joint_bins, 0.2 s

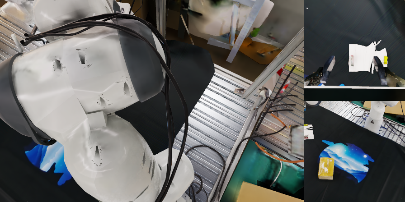R joints -18 14 -24 -125 10 150 43, 413 450 168, 14 16 -98, 69 -72 -2, 80. Camera 12 -28 859, 33 25 -91, 55 -83 -3

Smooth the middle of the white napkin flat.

126 128 130 128 127 128 129 255
